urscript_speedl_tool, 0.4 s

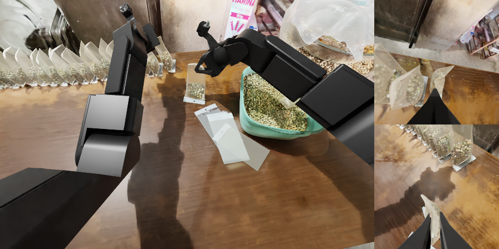R 42 388 436, -62 72 30, 54 12 84, 10. L -128 382 554, 15 64 76, 89 -41 17, 0. Base. Camera 517, 1 87 50, 100 -1 0

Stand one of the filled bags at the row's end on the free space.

speedl(in_tool([0.013, 0.004, -0.010, -0.01, 0.02, -0.01]), a=5) # right
rq_move(240) # right
speedl(in_tool([0.002, 0.001, -0.002, 0.00, 0.01, 0.01]), a=5) # left
rq_move(255) # left
set_base([0.000, 0.000, 0.000])
